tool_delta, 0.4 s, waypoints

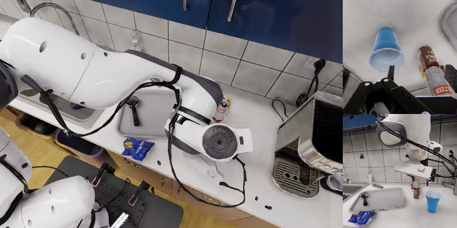R 175 654 292, 23 89 40, -73 -11 68, 73. Camera 1003, 0 84 54, 100 0 0

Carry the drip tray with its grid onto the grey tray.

R515340556529514549499
